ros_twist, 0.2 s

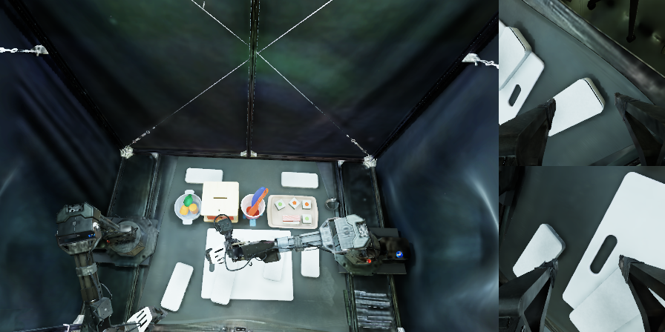R -45 114 116, 12 60 -79, 46 -74 -49, 62. L -283 284 120, 8 -50 -86, -60 67 -44, 62. Camera -212 -6 1234, 43 0 -90, 3 -100 2

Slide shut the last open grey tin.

finished: true
